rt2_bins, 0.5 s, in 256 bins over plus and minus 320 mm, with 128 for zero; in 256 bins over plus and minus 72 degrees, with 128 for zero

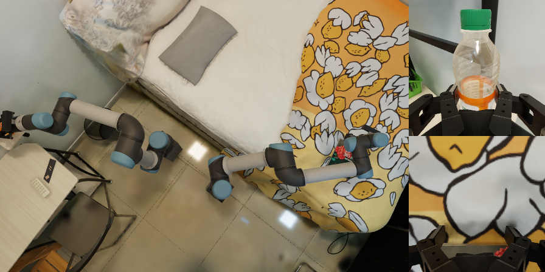R 733 -711 -66, 14 2 -99, 17 -99 0, 84. L -434 824 289, -63 72 -29, 75 66 0, 47. Camera -13 -123 1558, 12 10 -99, 61 -79 0

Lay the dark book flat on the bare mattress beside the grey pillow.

0 111 125 128 128 128 129 2 128 128 125 128 128 128 74
